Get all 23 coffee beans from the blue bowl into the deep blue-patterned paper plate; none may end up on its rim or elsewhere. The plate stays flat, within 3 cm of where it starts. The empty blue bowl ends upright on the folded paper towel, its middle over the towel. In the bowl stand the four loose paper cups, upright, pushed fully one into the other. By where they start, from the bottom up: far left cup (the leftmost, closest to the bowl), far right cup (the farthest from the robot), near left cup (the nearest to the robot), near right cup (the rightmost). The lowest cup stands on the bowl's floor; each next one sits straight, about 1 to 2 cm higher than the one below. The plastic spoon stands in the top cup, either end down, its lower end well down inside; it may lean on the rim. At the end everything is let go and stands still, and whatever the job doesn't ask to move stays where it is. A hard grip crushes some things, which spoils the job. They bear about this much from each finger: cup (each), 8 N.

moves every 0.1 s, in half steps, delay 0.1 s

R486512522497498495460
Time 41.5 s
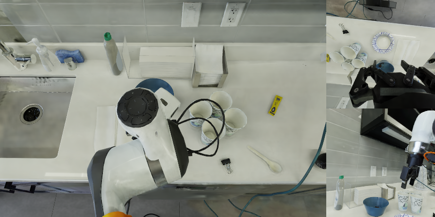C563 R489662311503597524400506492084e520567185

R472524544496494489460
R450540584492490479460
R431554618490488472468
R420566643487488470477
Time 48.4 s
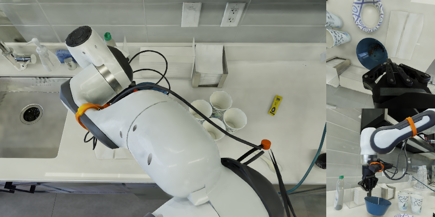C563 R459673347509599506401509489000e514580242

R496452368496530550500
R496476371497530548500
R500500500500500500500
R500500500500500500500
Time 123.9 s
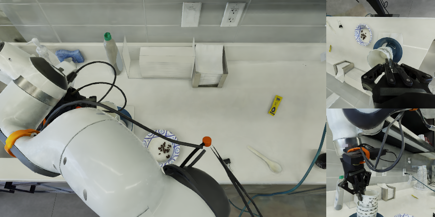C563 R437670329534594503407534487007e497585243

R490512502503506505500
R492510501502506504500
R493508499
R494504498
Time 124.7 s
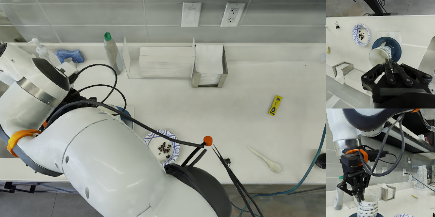C563 R436671329532595503406533491007e498585243

hold
hold
hold
hold
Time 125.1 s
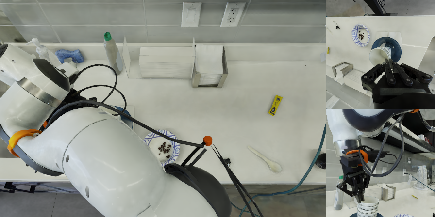C563 R436671329532595503406533491007e498586244

hold
R499498502500500500524
R499498502500500500524
R499498502500500500521
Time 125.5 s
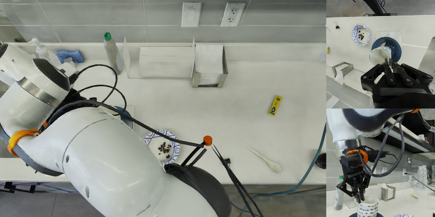C563 R436671329532595503406533491019e498586244

R499498502500500500512
R490468499
R480440498
R528434490493494499500
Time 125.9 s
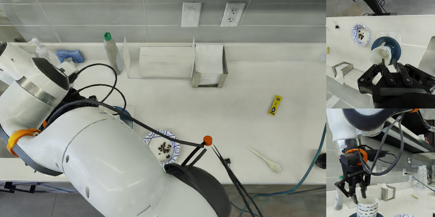C563 R435669330531595504405532491032e498585243

R580438482486488498500
R636462476479482497500
R678478470476480497500
R699498462474478496500
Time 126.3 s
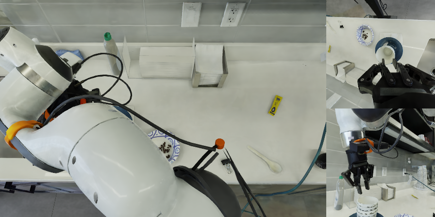C563 R446662331530595498406529485032e503582241

R703512455476476497500
R695526454479476497500
R690538451480476498500
R685544453479476500500
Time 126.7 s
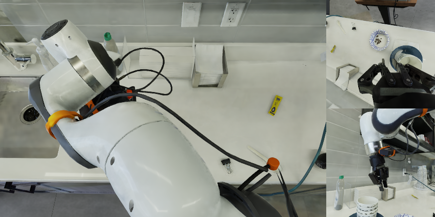C563 R474665328531594488408527473032e512576235

R683548453479476500500
R681548455480476501500
R677546456480476501500
R676546455479474503500
